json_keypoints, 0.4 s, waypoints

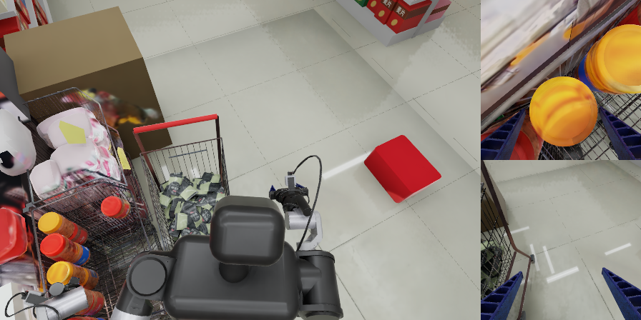R 442 -210 237, 80 14 -58, 18 -98 0, 103. L -67 610 244, 8 49 -86, 99 -17 0, 98. Camera -95 -5 1421, 49 0 -87, 4 -100 2
{"right": {"points": [345.8, -227.2, 306.5, 431.4, -149.2, 237.2, 453.0, -270.7, 237.0]}, "left": {"points": [-77.1, 550.8, 348.1, -8.7, 600.1, 244.3, -125.3, 620.2, 244.4]}}

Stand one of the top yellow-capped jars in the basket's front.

{"left": {"points": [-75.6, 554.4, 340.9, -32.0, 607.9, 237.1, -98.7, 619.4, 237.1]}}
